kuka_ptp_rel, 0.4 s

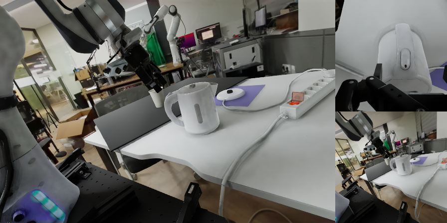R joints 54 -5 -52 -151 -52 147 112, 444 -26 184, 17 -37 -91, 91 42 0, 89. Camera 1 -415 307, 70 63 -34, 56 -78 -29

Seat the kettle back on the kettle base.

PTP_REL {A1 0.09, A2 0.10, A3 -0.05, A4 0.04, A5 0.07, A6 0.03, A7 -0.01}
GRIP(88.4)
